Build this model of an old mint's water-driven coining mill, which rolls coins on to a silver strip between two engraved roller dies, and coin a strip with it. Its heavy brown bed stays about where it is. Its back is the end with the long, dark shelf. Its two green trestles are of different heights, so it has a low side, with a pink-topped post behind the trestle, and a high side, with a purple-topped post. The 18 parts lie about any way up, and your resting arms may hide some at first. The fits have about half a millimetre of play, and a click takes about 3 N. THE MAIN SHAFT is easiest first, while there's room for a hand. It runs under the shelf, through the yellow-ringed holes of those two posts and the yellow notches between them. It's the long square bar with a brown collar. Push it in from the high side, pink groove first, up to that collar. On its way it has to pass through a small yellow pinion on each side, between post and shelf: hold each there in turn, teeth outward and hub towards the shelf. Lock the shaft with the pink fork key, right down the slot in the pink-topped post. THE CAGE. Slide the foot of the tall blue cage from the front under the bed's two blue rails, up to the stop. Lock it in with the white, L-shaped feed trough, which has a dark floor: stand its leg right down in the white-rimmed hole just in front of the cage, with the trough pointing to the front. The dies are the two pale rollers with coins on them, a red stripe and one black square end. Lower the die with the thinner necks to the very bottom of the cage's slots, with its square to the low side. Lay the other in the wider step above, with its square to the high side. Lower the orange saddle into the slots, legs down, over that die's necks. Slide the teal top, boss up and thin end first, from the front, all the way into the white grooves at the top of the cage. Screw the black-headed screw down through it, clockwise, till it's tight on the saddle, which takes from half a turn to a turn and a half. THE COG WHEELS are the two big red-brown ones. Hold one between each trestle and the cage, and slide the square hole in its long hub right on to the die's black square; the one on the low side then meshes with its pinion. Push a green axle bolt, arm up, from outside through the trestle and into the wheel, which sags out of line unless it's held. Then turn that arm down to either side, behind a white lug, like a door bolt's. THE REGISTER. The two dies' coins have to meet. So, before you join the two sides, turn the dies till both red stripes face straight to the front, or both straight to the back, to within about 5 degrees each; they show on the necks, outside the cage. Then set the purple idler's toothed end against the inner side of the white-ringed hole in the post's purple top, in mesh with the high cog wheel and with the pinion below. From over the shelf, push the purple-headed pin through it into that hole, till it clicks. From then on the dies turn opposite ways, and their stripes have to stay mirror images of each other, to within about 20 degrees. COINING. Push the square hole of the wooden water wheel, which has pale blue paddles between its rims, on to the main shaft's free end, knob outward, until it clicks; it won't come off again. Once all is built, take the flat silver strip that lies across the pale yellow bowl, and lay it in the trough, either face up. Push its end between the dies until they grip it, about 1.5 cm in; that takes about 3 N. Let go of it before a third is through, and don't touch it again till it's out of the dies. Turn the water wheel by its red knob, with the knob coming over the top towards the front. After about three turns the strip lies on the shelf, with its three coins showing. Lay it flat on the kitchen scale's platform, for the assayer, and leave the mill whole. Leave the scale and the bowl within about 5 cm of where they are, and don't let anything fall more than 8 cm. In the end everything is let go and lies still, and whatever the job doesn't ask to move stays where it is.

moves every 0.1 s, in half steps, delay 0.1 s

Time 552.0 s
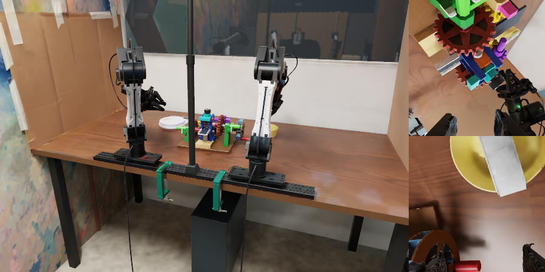C521 R578603604486591538587530460047 L459590589584551520519439577029

R539546543497450444500
R529558540496464459500
R520540525495478474500
R512524510494486483500
R507506508498492488500
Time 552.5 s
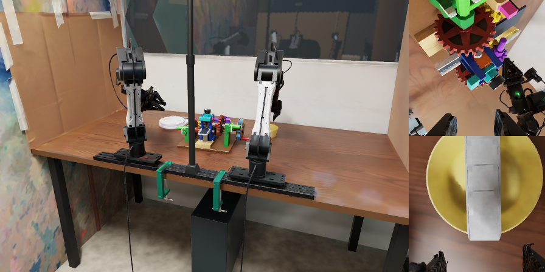C521 R583611611501593536599505484047 L459590589584551520519439577029

R505500509499494492500
R503500508499496492500
R503500508500496494500
R501500508500496494500
R503500508
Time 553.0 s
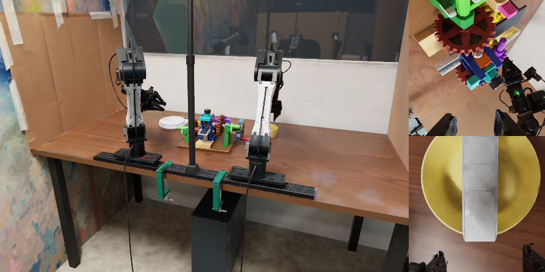C521 R584612611503594535599502486047 L459590589584551520519439577029

R501500504
hold
hold
hold
R495506504504504501500
R493514505506506500500
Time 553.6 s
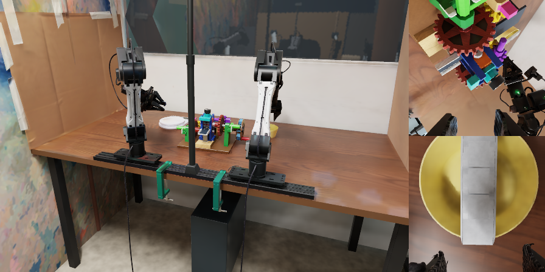C521 R584612612505593536599500487047 L459590589584551520519439577029

R493522498504508501500
R495532485499512503500
R498526482497512503500
R497518480495510504500
R496532484493508505500
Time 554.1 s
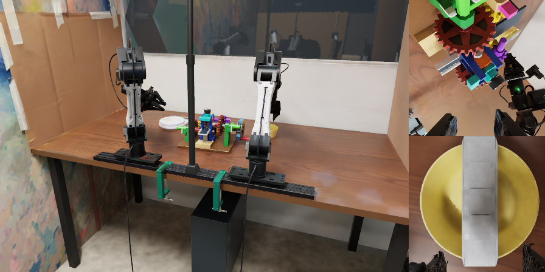C521 R584613615507591542599499485047 L459590589584551520519439577029

R497544491493506505500
R495554493493504505500
R495554487491504505500
R495548485491504505500
R495542485491506505500
